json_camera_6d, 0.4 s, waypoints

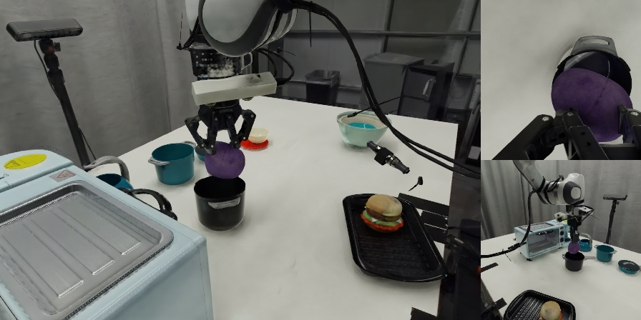R -34 -7 648, 5 89 46, -95 18 -24, 36. Camera 445, -3 -89 -45
{"arm": {"position": [-0.034, -0.007, 0.648], "rotation": [0.299, 0.423, -0.855, -0.953, 0.180, -0.244], "gripper": 0.036}}

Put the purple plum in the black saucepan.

{"arm": {"position": [-0.045, -0.001, 0.658], "rotation": [0.300, 0.420, -0.856, -0.953, 0.166, -0.253], "gripper": 0.027}}
